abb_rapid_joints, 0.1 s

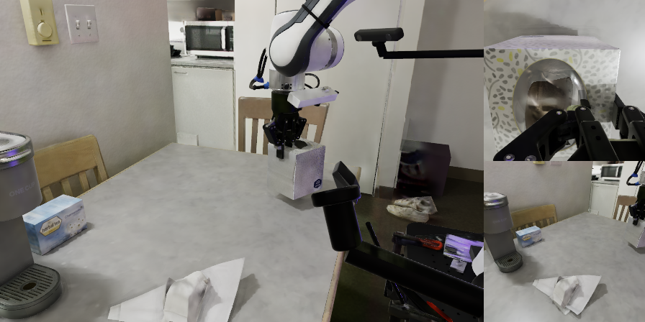R joints -3 12 -19 -129 7 140 3, 495 -208 152, -1 0 -100, 53 85 0, 25. Camera 281 694 492, 32 -87 -37, -94 -35 0
MoveAbsJ [-3.4,12.2,-19.5,-128.8,6.8,139.7,3.4], vmax, fine, tool0;
g_MoveTo 24.7;

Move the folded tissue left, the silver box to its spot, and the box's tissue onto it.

MoveAbsJ [-4.4,13.1,-19.5,-130.9,7.7,142.7,1.3], vmax, fine, tool0;
g_MoveTo 0.0;
